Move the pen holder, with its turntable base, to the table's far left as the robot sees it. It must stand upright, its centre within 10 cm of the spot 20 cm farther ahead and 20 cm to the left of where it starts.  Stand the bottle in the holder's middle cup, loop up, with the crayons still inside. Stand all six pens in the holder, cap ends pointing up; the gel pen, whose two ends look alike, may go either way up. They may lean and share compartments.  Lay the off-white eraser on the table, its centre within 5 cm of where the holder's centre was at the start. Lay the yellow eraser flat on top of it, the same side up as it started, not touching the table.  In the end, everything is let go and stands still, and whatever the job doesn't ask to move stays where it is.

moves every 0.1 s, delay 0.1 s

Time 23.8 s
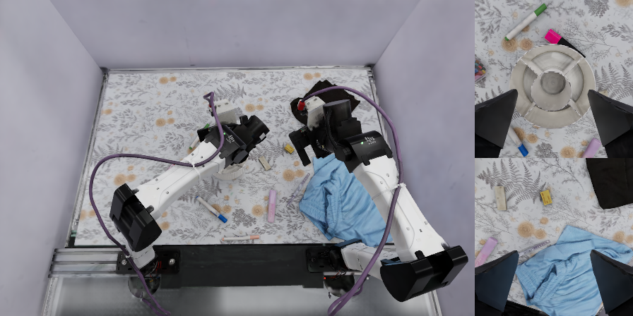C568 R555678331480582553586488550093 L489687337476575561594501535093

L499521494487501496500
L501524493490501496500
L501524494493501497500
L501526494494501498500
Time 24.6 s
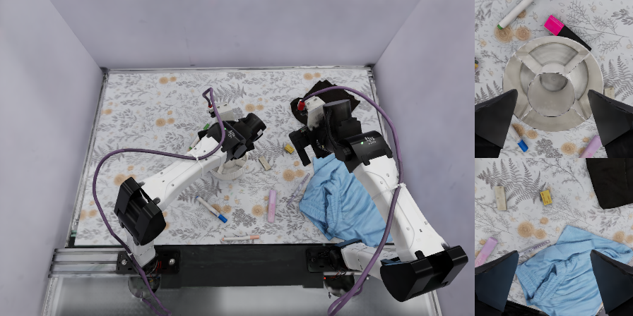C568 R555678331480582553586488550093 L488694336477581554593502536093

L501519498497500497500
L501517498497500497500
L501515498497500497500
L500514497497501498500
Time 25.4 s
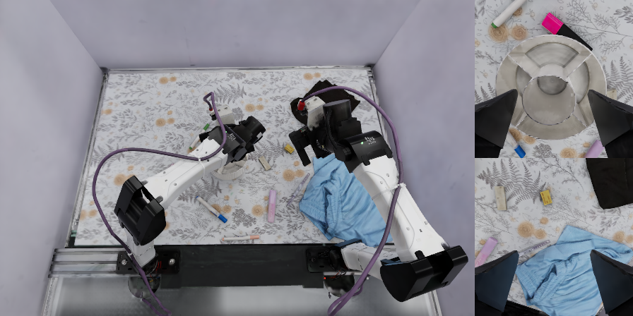C568 R555678331480582553586488550093 L489698337478581554593501536093

L499509497497500498500
L499505498
L501502499
hold
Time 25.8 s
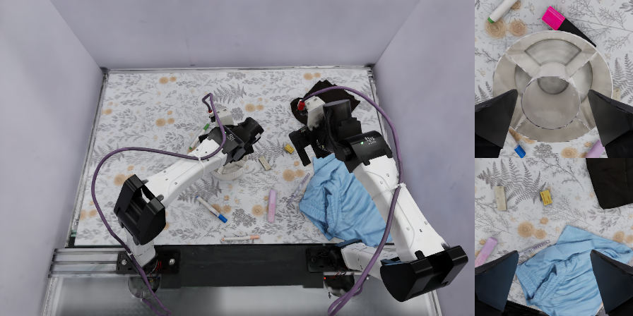C568 R555678331480582553586488550093 L488701336479583552593501536093

hold
L499498500
L499498500
L499498500
L499498500
L499498500
L499498500
L499498500
L499498500
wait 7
L499498500500500500460
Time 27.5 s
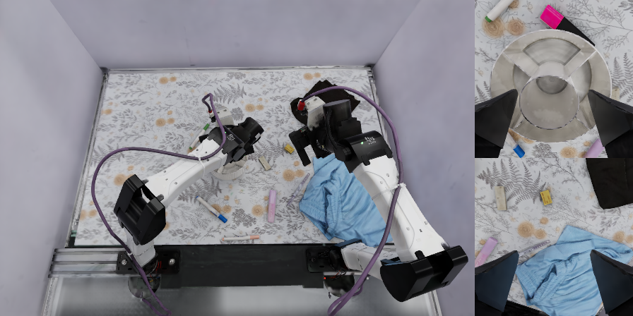C568 R555678331480582553586488550093 L489701336480583552593501535093

L499498500500500500460
L499499500500500501460
L500499500500500500460
L500499501500500500460
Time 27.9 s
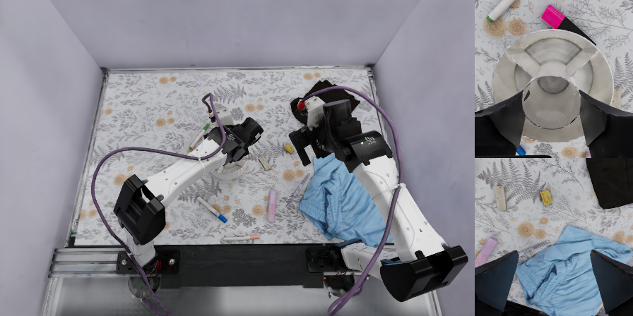C568 R555678331480582553586488550093 L488701335479583551594501535062

L501499501501500500460
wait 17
L500489501
L500480501
L497466503500499499490
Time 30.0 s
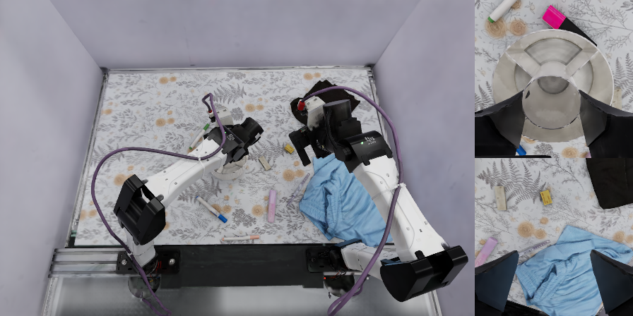C568 R555678331480582553586488550093 L488701336479583552593502536062

L494454504500497499490
L481458510499494500490
L467470514498491501490
L457483516496490503490
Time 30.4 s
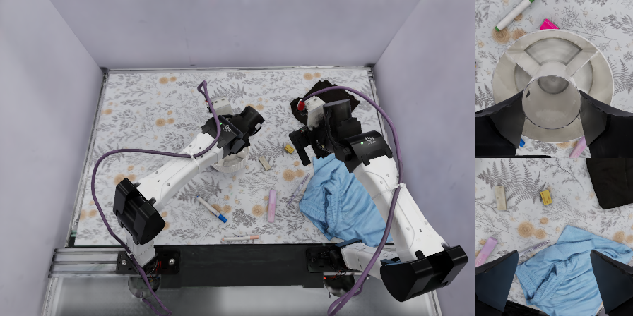C568 R555678331480582553586488550093 L488688339481582554593497537062

L453493517495491503490
L456494519496492502490
L460497521497494501490
L461498522497495500490
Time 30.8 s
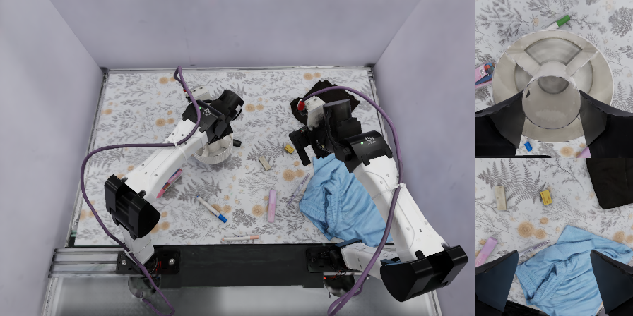C568 R555678331480582553586488550093 L474685345472582550587500549062

L463500523498496499490
L465501525498497499490
L468503527499497498490
L470506529499497497490
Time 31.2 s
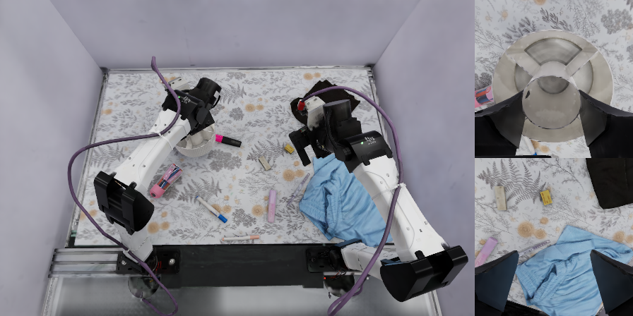C568 R555678331480582553586488550093 L459685351466582546583503556062

L472509531499498496490
L472512532499498496490
L472513532499497496490
L472512532499497496490
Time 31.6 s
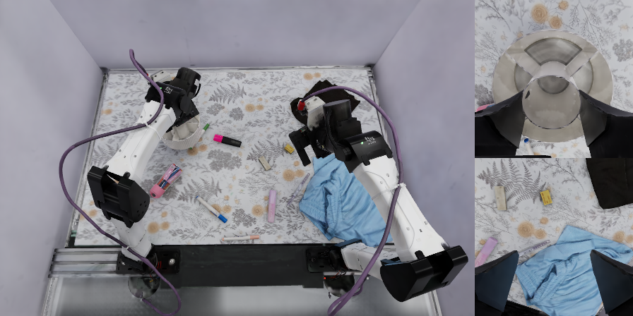C568 R555678331480582553586488550093 L447686358462582543579504562062

L473512533500496496490
L473513533500495496490
L476514530500496496490
L481517527500498496490
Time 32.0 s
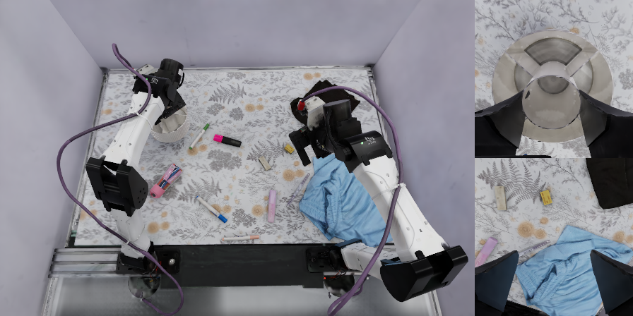C568 R555678331480582553586488550093 L435689367459582540573504568062

L486518522500500495490
L492517519500502495490
L499517516501503495490
L503517513501503495490
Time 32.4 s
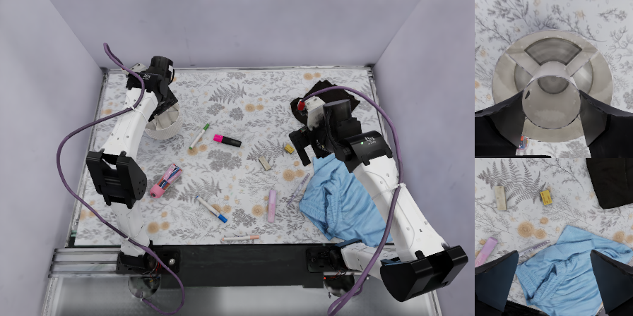C568 R555678331480582553586488550093 L428693371457582538571504570062

L506518510501503496490
L507521506499503496490
L506522503498503496490
L506520504499503496490
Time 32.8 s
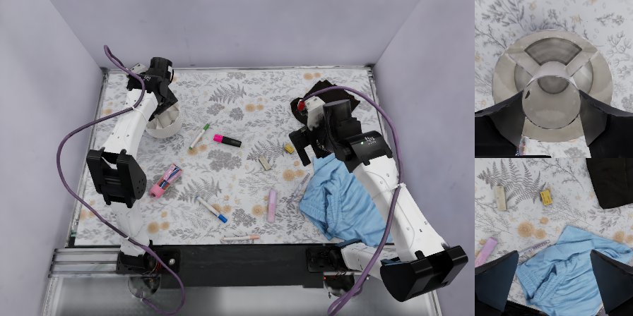C568 R555678331480582553586488550093 L428696373458581540571503570062

L506520504499503496490
L506517504499503496490
L506512504500502496490
L506509504500502495490
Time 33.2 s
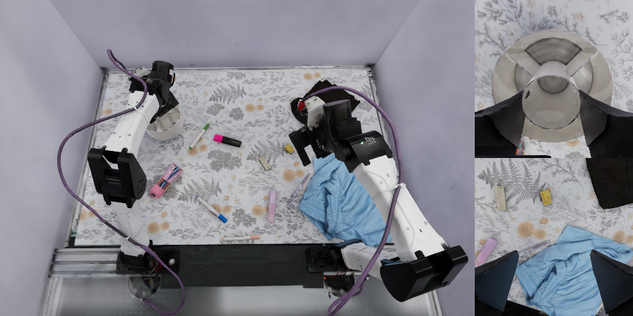C568 R555678331480582553586488550093 L428699373458582539571503570062

L506509503499502496490
L506508502499502496490
L506508502499502496490
L505508502499502496490
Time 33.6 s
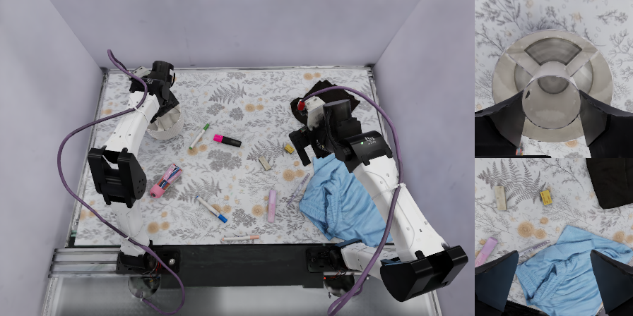C568 R555678331480582553586488550093 L428699373458582540572502570062

L504508501499502497490
L502507500
L500505500
L499502500
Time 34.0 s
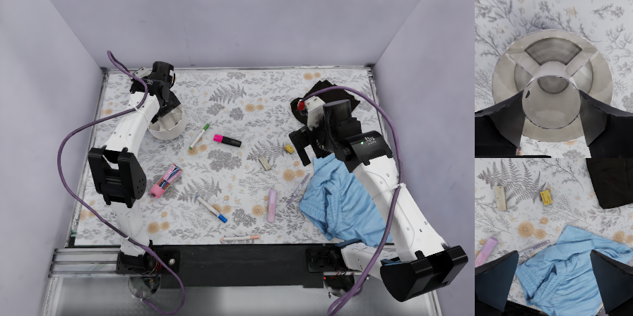C568 R555678331481582553586488550093 L430701374462583541573500568062

L499502500
L499502500
L499502500
L499502499
L499502499
L500502499
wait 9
L500502499499500500532
L500502499499500500532
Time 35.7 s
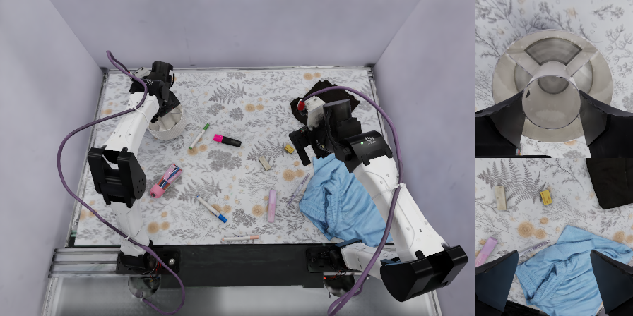C568 R555678331481582553586488550093 L430701374462583541573500568062

L500501499499500500530
hold
L500497499
L500497499
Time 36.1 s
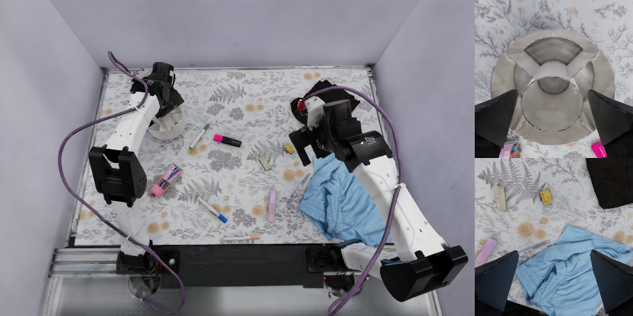C568 R555678331481582553586488550093 L430702374462583540573501568093

L500497499
L500483499
L500469500
L500454499500503500500
L500447499500506500500
L500458484497514500500
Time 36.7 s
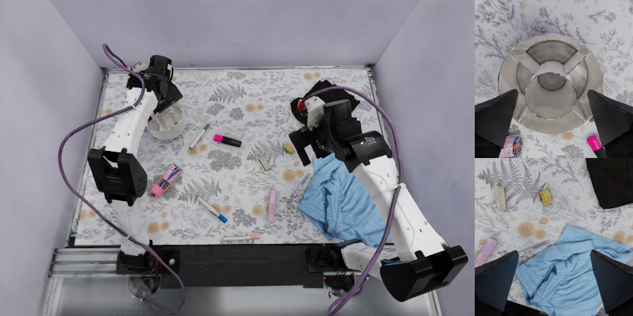C568 R555678331481582553586488550093 L430693375462583542573499568093

L500471473494521500500
L501485458492527500490
L502480452496530499490
L504475468502523498492
